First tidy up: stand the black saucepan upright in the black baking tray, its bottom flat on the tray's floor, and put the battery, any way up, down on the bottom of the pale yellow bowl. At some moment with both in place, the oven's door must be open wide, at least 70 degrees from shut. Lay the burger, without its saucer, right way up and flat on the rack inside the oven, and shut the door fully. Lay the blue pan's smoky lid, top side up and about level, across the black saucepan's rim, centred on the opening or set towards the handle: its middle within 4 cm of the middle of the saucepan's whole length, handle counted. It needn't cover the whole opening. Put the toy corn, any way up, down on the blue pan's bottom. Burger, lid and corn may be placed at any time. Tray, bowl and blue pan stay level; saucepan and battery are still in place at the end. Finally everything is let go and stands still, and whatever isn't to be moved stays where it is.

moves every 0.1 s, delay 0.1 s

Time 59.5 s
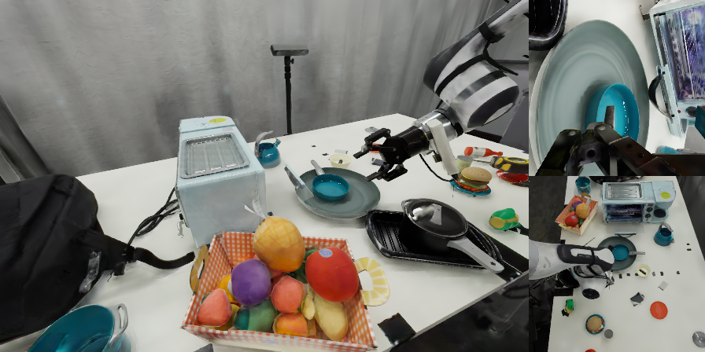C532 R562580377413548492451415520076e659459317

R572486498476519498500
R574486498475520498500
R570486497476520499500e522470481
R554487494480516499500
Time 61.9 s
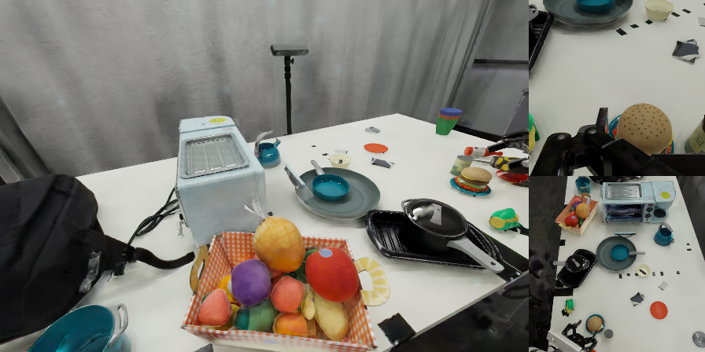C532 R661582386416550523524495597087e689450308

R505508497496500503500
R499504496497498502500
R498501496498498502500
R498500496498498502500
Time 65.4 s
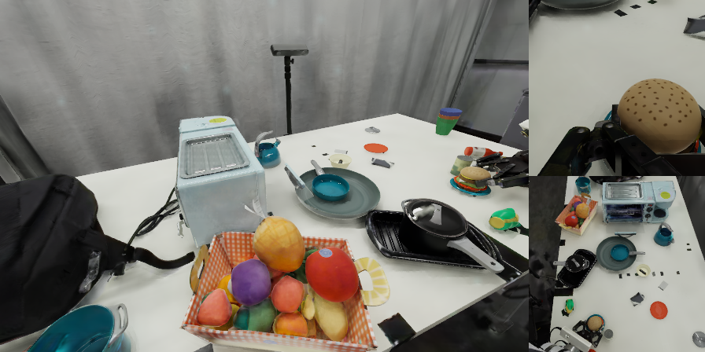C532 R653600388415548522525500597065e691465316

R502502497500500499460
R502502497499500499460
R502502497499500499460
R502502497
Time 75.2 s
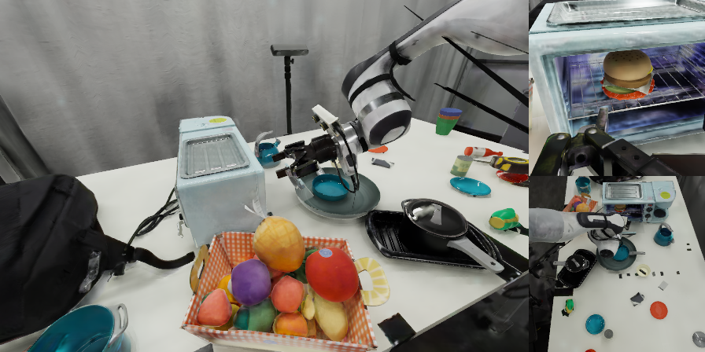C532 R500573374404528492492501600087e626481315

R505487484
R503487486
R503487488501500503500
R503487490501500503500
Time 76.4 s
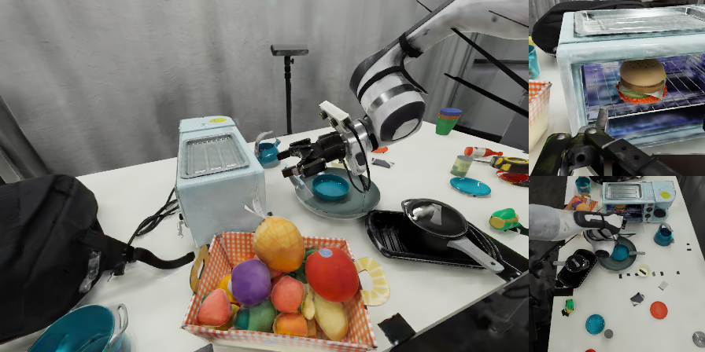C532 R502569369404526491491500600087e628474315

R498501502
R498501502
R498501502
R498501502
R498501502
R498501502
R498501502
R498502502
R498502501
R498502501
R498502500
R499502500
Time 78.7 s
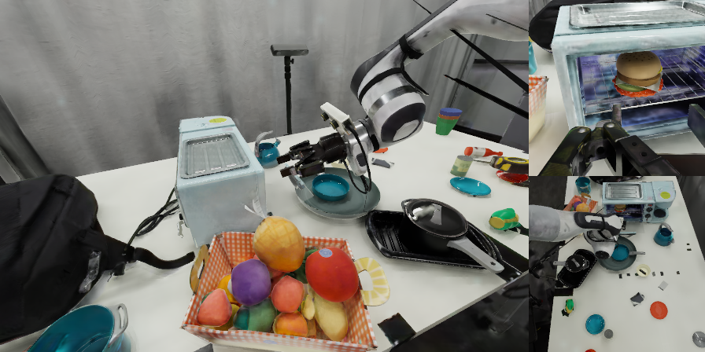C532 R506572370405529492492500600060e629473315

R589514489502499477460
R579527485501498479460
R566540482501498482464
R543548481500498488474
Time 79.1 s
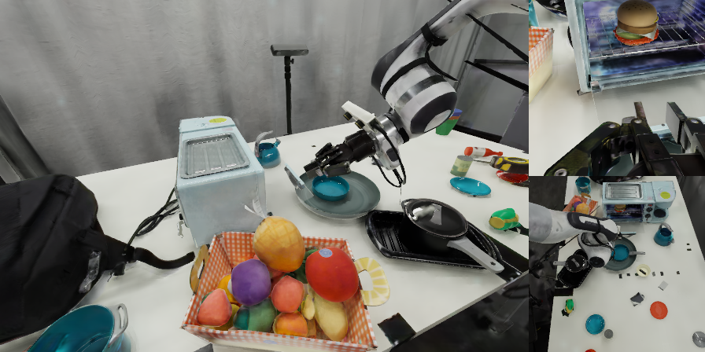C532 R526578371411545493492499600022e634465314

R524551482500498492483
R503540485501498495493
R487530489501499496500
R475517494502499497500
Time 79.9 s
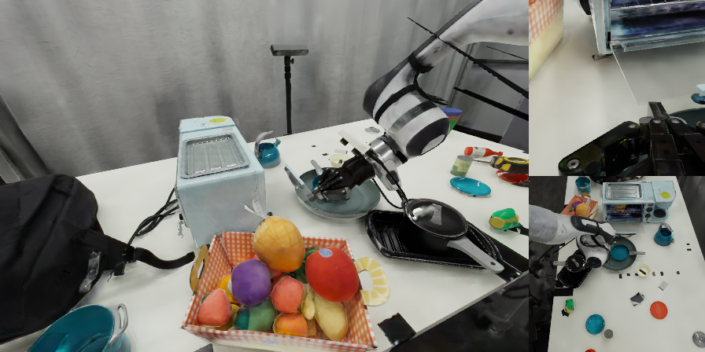C532 R524593363415552491489500599000e629470314

R479461498
R474451494
R469446490
R464449486
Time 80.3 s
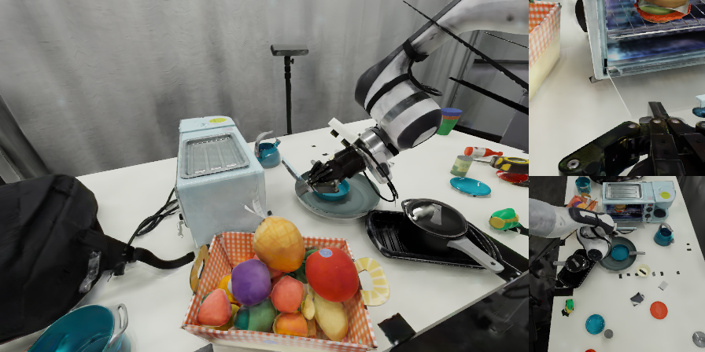C532 R516585363414551492491500600000e627468312

R460454482
R460464481
R460473482
R468482486
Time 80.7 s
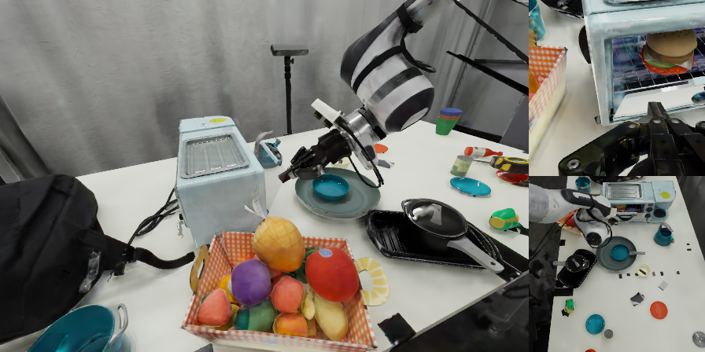C532 R504573359414551492491500600000e622463307

R474489490
R483494494
R488498497
R492501500
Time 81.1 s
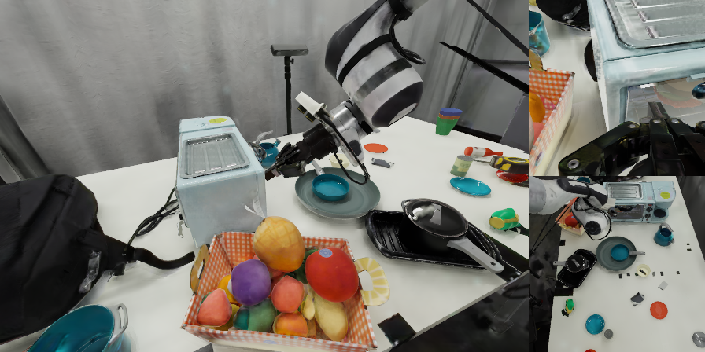C532 R495568355415551492490500600000e618463304

R494503501
R495503501
R495502500
R495502499
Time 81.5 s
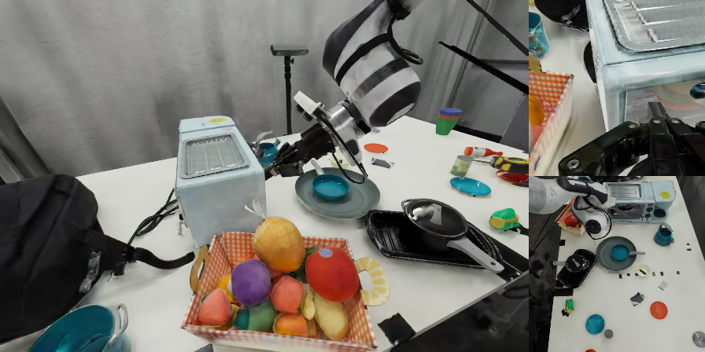C532 R495568355415552492491500600000e618463304

R495502499
R495502499
R495502499
R496501498
R496501498
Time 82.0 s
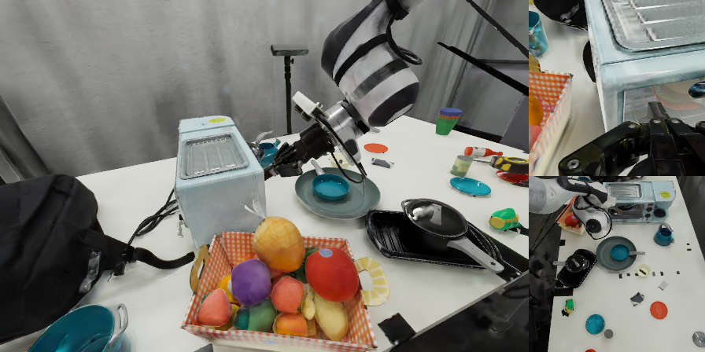C532 R494569356415553492491500600000e617464304

R498501498
R498500498
R498500498
R508499499
R518497500
R540495502500499499500
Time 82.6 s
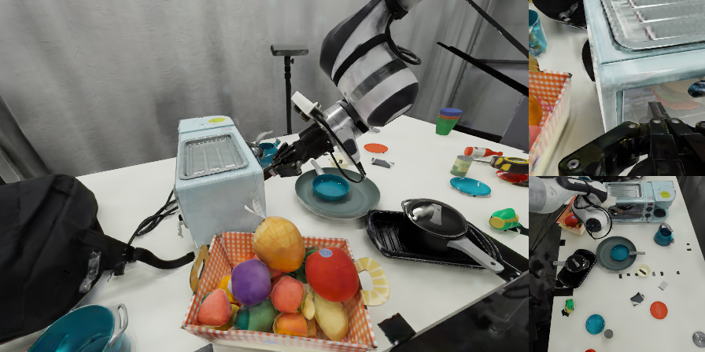C532 R494569356416553492491500600000e618464304

R562493503501498498500
R586491501502497495500
R601488498503495493500
R610488492503493491500
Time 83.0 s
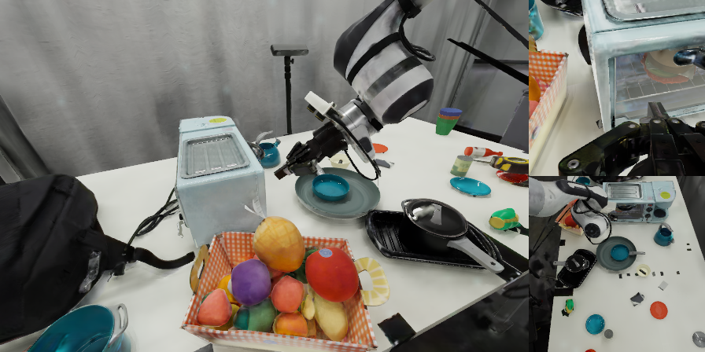C532 R506570359418556494492499600000e623459304

R614489486504492489500
R616493482504491488500
R615495478504491487500
R614496477504491486500
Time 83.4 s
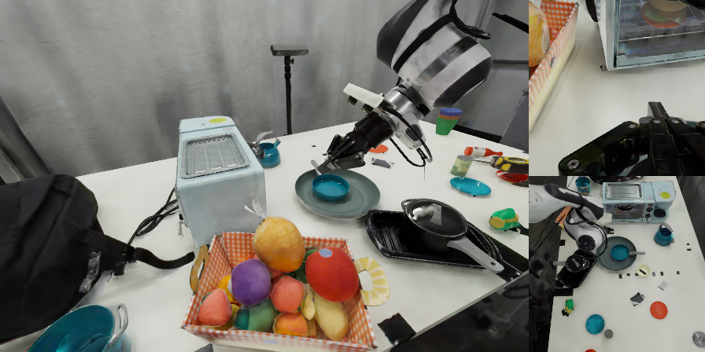C532 R533570361425565493487496599000e633447302

R613497476504491485500
R610498476504491485500
R609498475504491486500
R599498475503492487540
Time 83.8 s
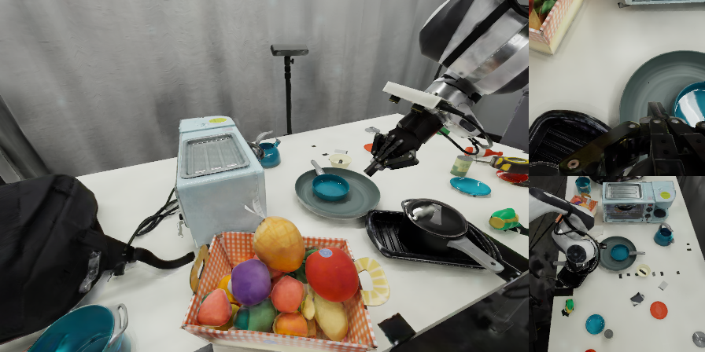C532 R562573359437577492480493598000e640437297

R591498475503492489540
R573497477502493492540
R559496479502494494540
R551496480501495495537
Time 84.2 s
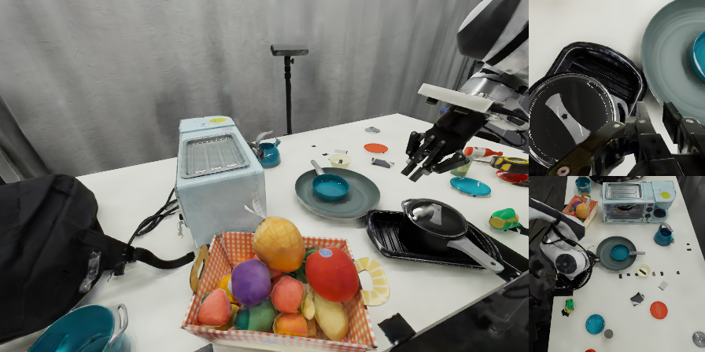C532 R584575356447585492474493596025e645432292

R548496482501496495528
R561499482502495493519
R574502482503495491510
R590505481504494489500
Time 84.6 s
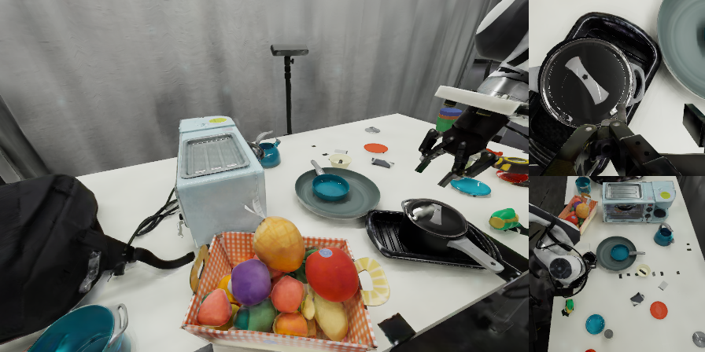C532 R595576355454588491470493595058e647429290

R599507479505493488500
R601509477505493489500
R599510476504494490500
R587510476503495492500
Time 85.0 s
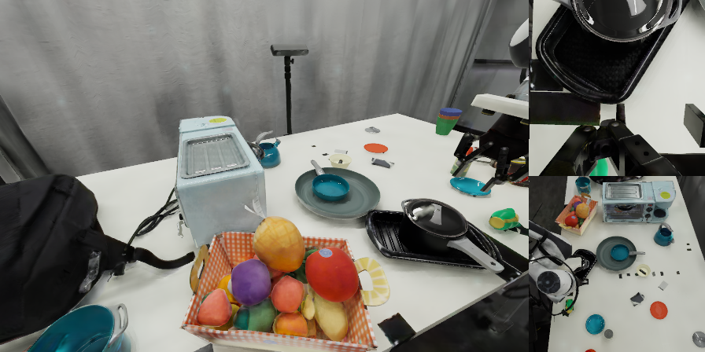C532 R621581353466594494464493593058e651427288

R576510477502495493500e513493492
R556508479502496495500e508495495
R541508481501496497500
R524505483501497498500
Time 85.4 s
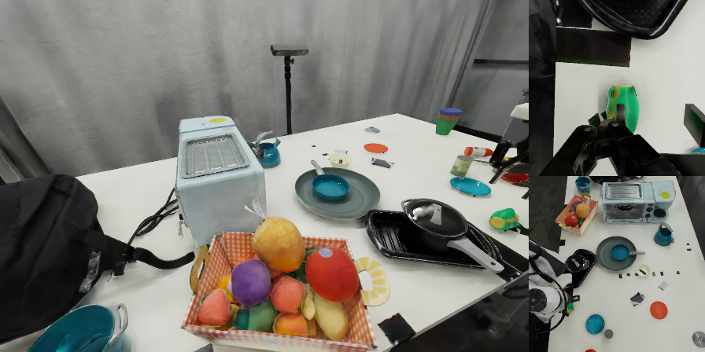C532 R641585350473596495461494592058e655427289

R515503484
R510502485
R509501486
R509500486
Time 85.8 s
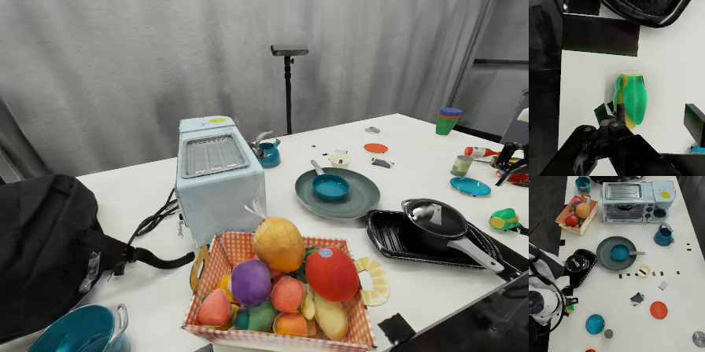C532 R643586350475597496460494591058e655427289

R510500486
R509499488
R505497492
R502496496
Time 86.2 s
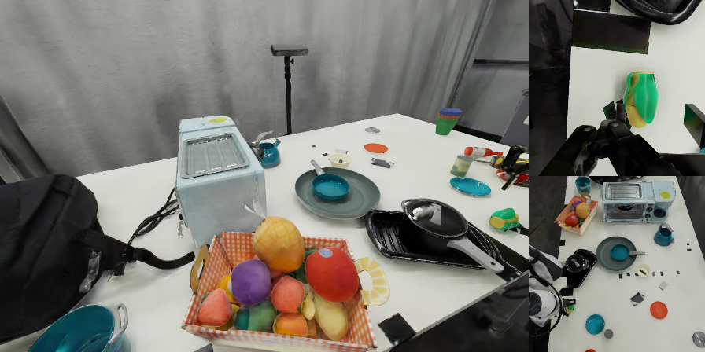C532 R645587347475597495459495591058e655427289

R499495499
R499495501
R499497501
hold
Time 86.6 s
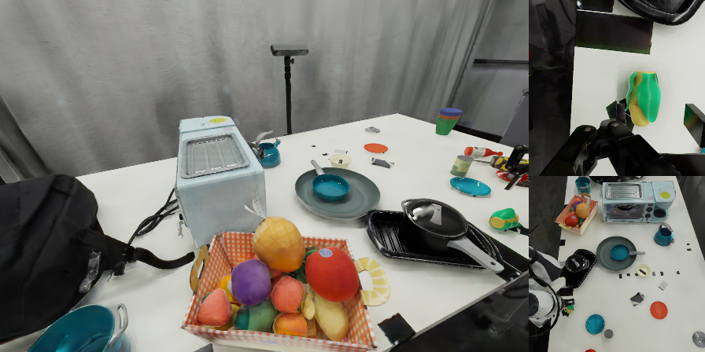C532 R646586346475597495459494591058e655427288

hold
hold
hold
R499509500
R498518500
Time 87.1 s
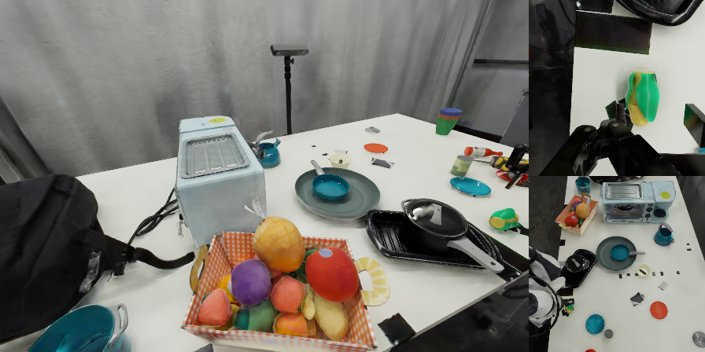C532 R646585346474597496459493591058e655426288

R496532500
R496544501
R496548503
R497547506
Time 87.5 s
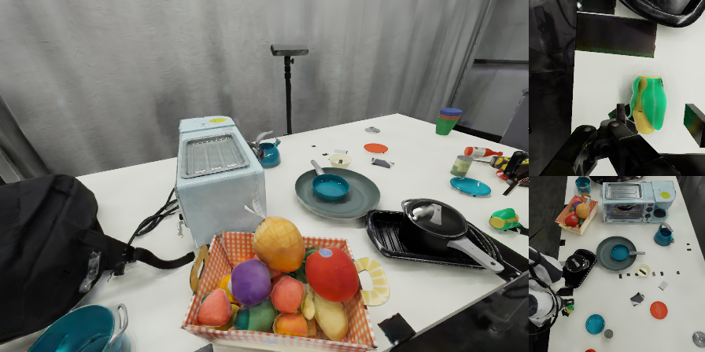C532 R645591344473596496460493591058e655429291

R497540507
R497533508
R497525509
R497520508
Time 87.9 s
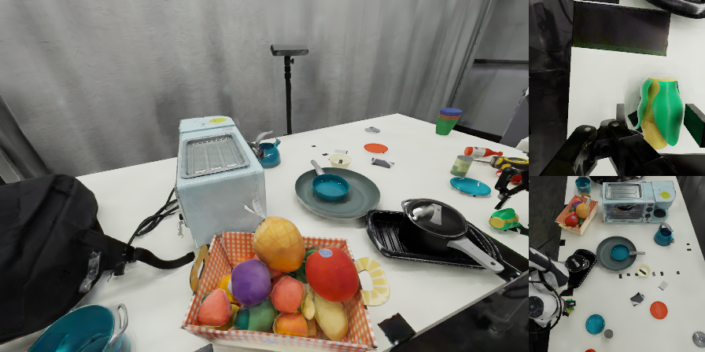C532 R644600344474596495459494591058e654435299

R497516508
R497514507
R498512506
R498510506
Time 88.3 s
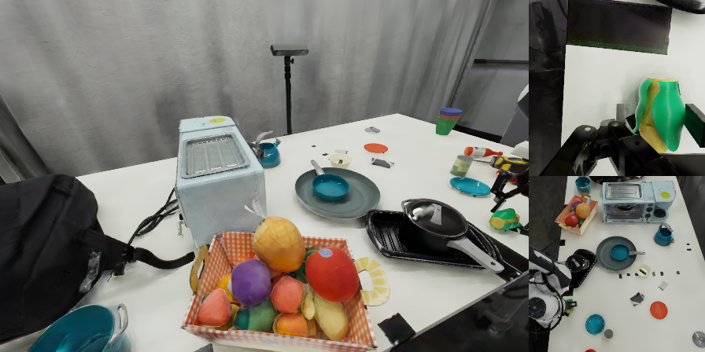C532 R644603344474596495459494591058e654438302

R498509505
R498508505
R498508505500500500460
R499508504500500500460
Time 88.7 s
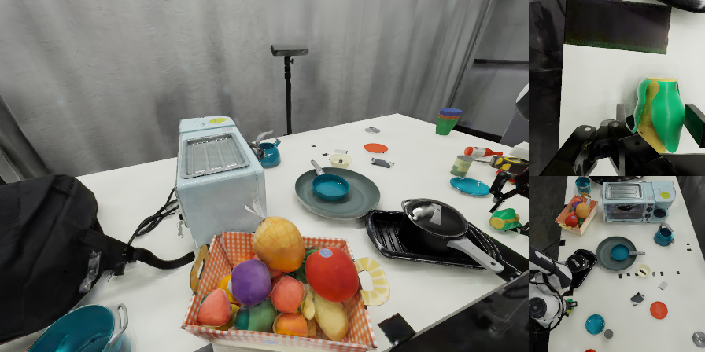C532 R644603345474596495459494591057e654438302

R500506503500500500460
R500504501500500500460
R500504500500499500460
R500504500500499500460
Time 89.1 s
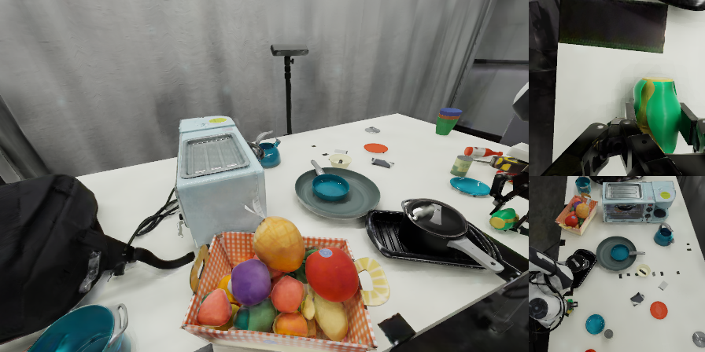C532 R644604346474596495459493591043e655439303

R500504500500500500460
R500504499
R500504499
R500504499
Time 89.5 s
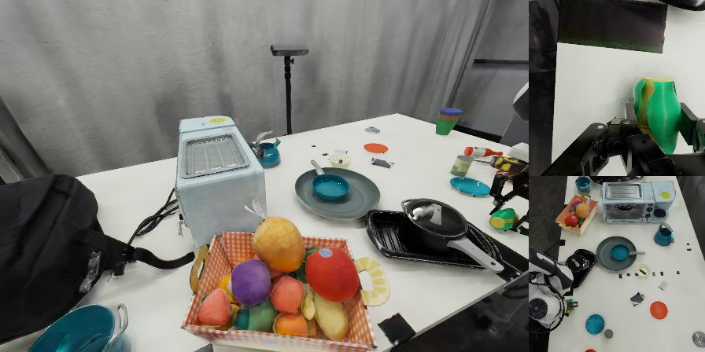C532 R644604346473596496459493591043e655439303

R500504499
R501494499
R502484500
R496473503
R490462505
R469456510
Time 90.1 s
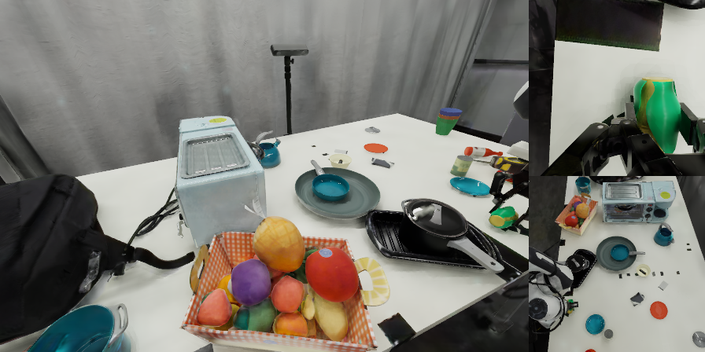C532 R644602348474596497459492591042e654438302

R448454512
R431458515
R421463519497500500490
R419471521496500499490
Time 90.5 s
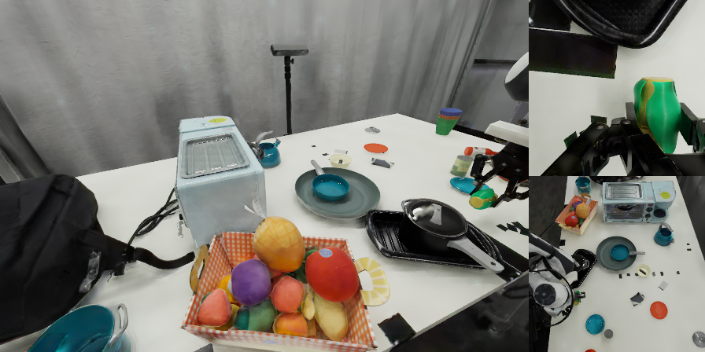C532 R630592355473596498459490591042e649434296

R421477523496500499490
R423483525496501499490
R424488527496501498490
R425494529496501498490
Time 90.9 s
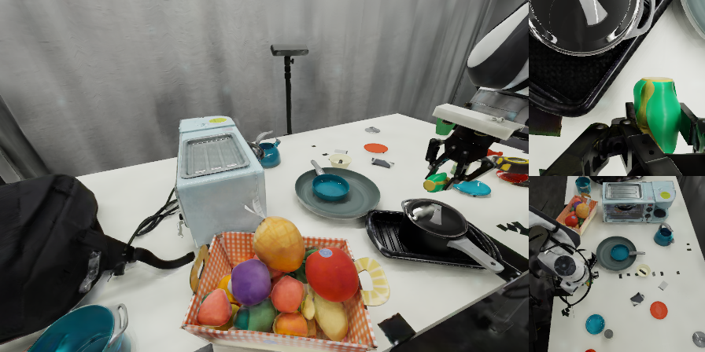C532 R604585363472596498458490590042e641435294

R424498531496500497490
R423502532496500497490
R422504533496500496490
R424508533497501496490
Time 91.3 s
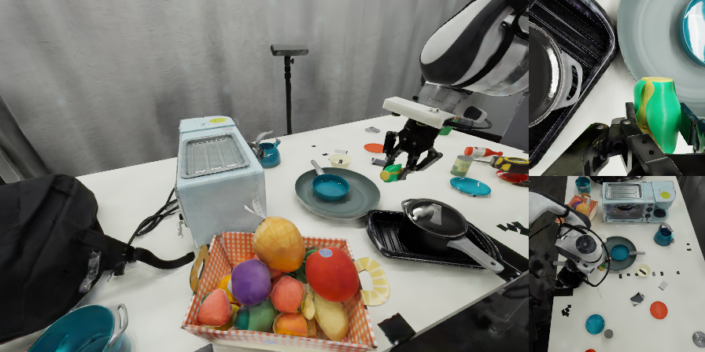C532 R579582372471596497459490590042e632441296

R426510532497500496490
R436514528497500495490
R446516525498500495490
R461517520498500495490
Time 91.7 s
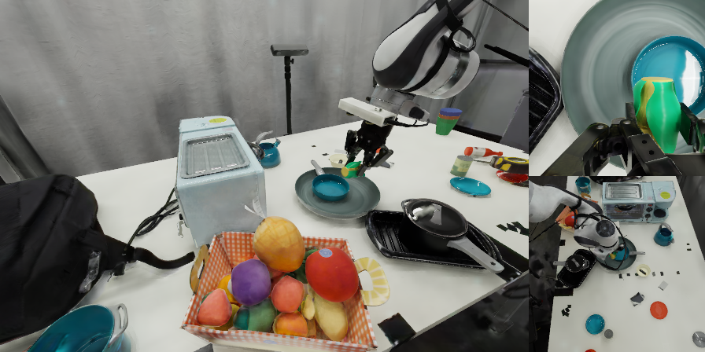C532 R557584381470595496459490591042e623453300

R473516515498500495490
R483521510498500494490
R488525507498500494490
R494525503499500494490
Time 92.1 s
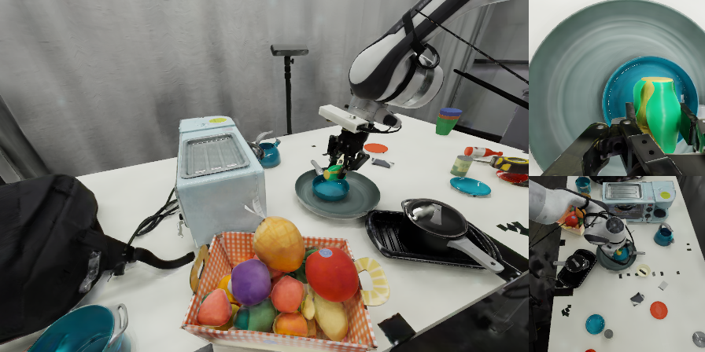C532 R548590386469595496459491591042e618464304

R497525500499499494490
R499519499499499494490
R499514499499500495490
R500508499500500495490
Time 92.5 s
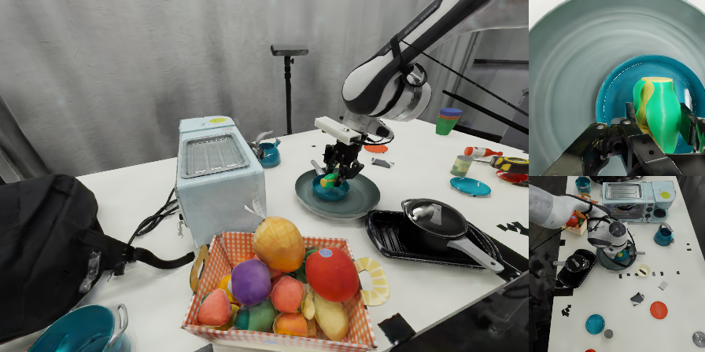C532 R546598387470595495459492591042e616470306

R500504498500500495490
R501501498500500495490
R501499498500500495490
R501498497500500495490
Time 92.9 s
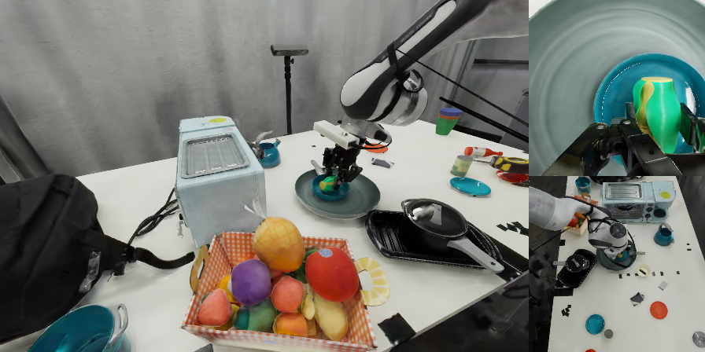C532 R546600387470595495459492591042e616473306

R502498497500500495490
R502498497500500495490
R502498496499500496490
R501498496499500497490
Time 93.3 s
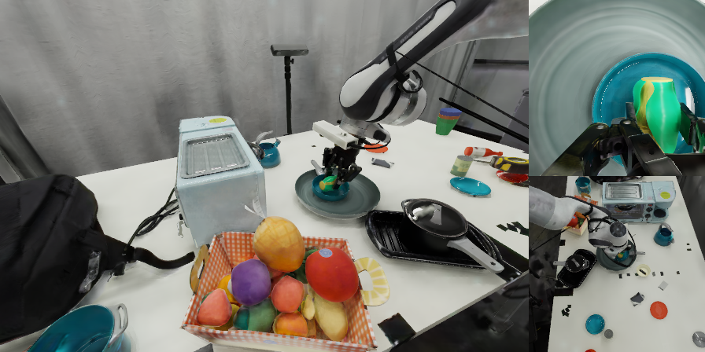C532 R546600388472596496459492591042e615473306

R502498497
R502499498
R502499499
R502499499
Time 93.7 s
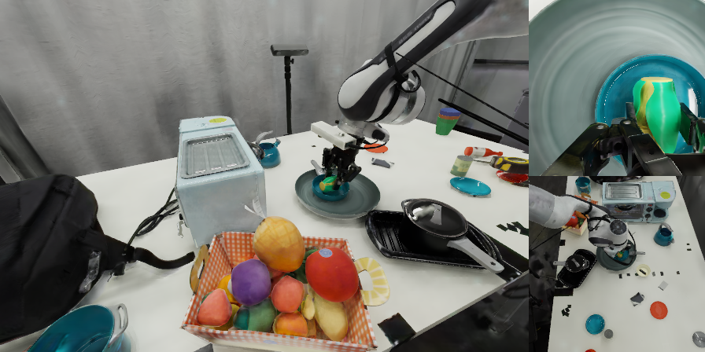C532 R546600387474596495459493591042e614473305

hold
hold
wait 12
R499500499500499500515
R500500499500499500515
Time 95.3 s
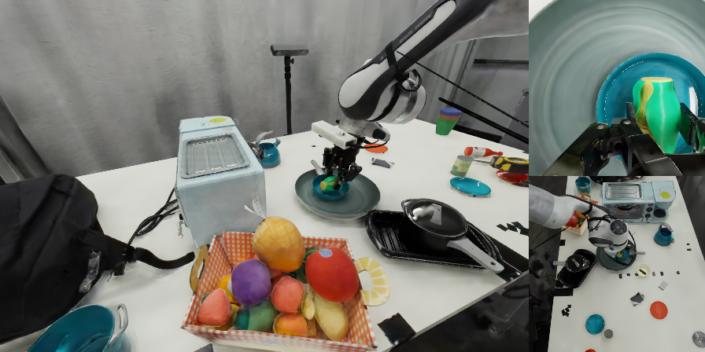C532 R547599387474596495459494591042e614473305

R500500500500499500515
R500500500500499500510
hold
hold
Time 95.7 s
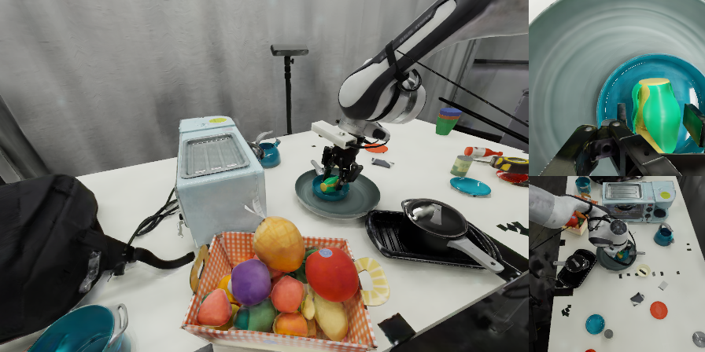C532 R546599387474596495459494591057e614472305

hold
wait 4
R500491500
R500483500
R502466499500500500523
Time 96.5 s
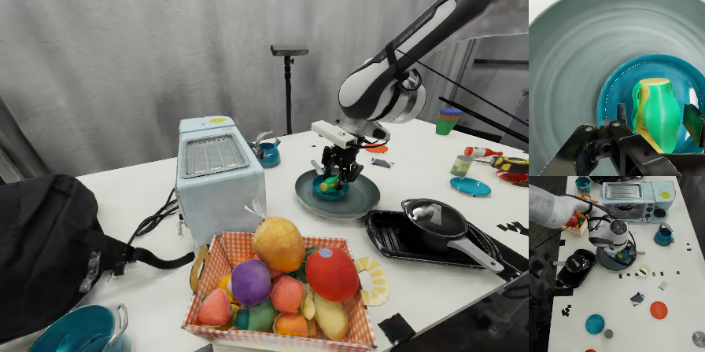C532 R546599387474596495458494591057e615472305

R504451496500501500523
R511440489500501499521
R517434482500501499512
R521440478
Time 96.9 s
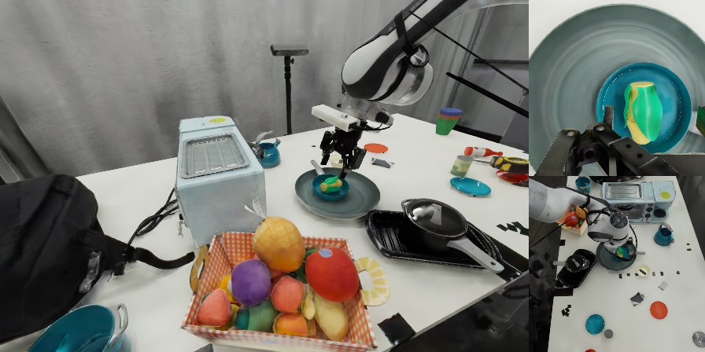C532 R546586387472596495457493590079e617464303

R522448477500502498500
R520463480500502497500
R516475484500502497500
R511487490500502497500
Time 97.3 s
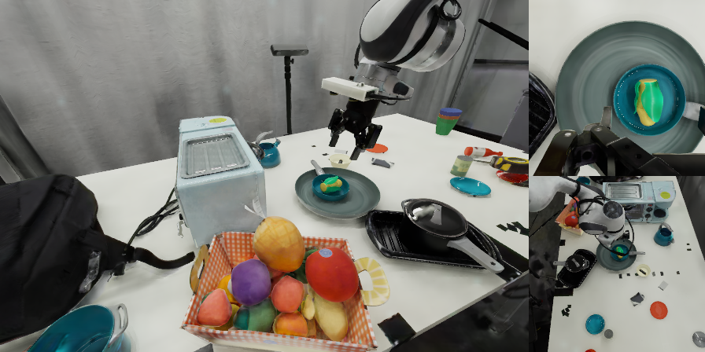C532 R550570381472596494457493590080e621450297

R508495495501503497500
R505500499501503498500
R504501501501503498500
R502501503501503498500
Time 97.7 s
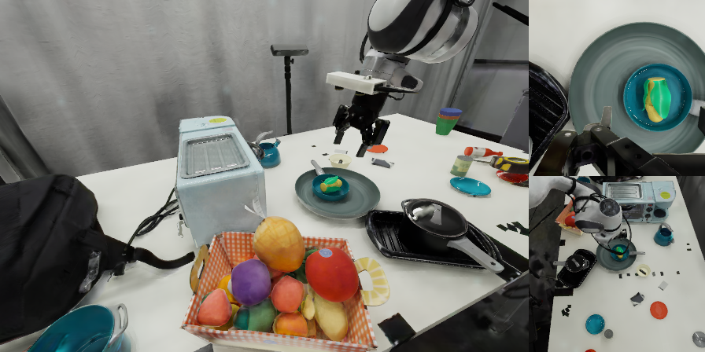C532 R551568379473596493456494590080e623447295

R501500504501503498500
R500499503501503499500
R499500502
R499500502
